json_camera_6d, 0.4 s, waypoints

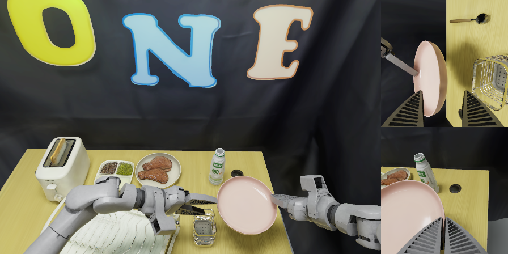R 293 246 887, -35 7 93, 93 -5 36, 3. L 56 263 845, 82 24 51, -53 63 56, 67. Camera 963, 3 -75 -66
{"right": {"position": [0.293, 0.246, 0.887], "rotation": [-0.073, -0.996, 0.052, 0.933, -0.050, 0.357], "gripper": 0.003}, "left": {"position": [0.056, 0.263, 0.845], "rotation": [0.189, 0.735, -0.651, -0.535, 0.633, 0.559], "gripper": 0.067}}

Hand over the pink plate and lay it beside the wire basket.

{"right": {"position": [0.306, 0.301, 0.933], "rotation": [-0.077, -0.985, 0.157, 0.933, -0.016, 0.360], "gripper": 0.000}, "left": {"position": [0.023, 0.219, 0.870], "rotation": [0.389, 0.509, -0.767, -0.633, 0.753, 0.179], "gripper": 0.068}}
